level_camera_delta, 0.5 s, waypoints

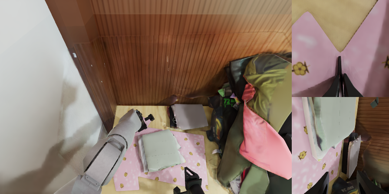R 214 841 188, -19 42 89, -9 -91 41, 39. L -25 952 502, 22 97 12, 42 1 -91, 6. Base. Camera 971, 0 77 64, 100 0 0

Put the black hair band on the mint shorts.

R500500500500500500502 L508462492498500499494 B500500500
